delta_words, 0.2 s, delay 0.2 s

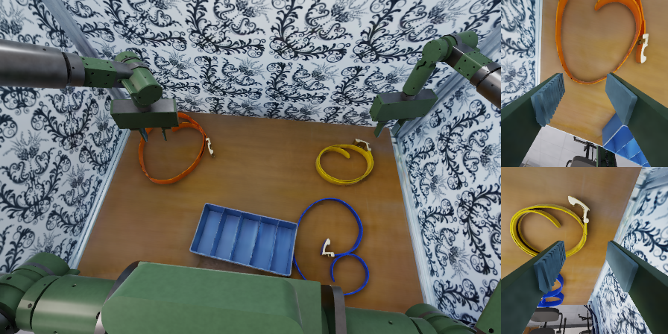R 455 653 457, 8 99 -11, 99 -7 7, 51. L -296 609 410, -18 98 6, 97 17 17, 51. Camera 829, 0 90 44, 100 0 0

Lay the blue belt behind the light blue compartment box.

R left 17 down 14 near 12 tipaway 1 ccw 9 tipright 2 close 1 L right 0 close 1
